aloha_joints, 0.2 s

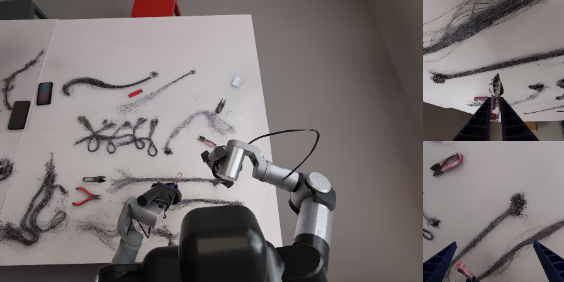R joints -59 -36 49 -103 -54 85 31, 393 -37 141, 23 15 -96, -77 -57 -28, 102. L joints -2 22 -15 -127 21 77 -91, 360 131 94, 47 -25 -85, 45 89 -2, 14. Camera 46 -11 1259, 39 -2 -92, -9 -100 -1
[-0.033, 0.378, -0.269, -2.214, 0.368, 1.346, -1.594, 0.14, -1.026, -0.637, 0.862, -1.799, -0.948, 1.486, 0.539, 0.98]

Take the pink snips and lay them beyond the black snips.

[-0.030, 0.355, -0.125, -2.203, 0.345, 1.409, -1.728, 0.00, -1.022, -0.640, 0.863, -1.801, -0.947, 1.483, 0.535, 1.00]
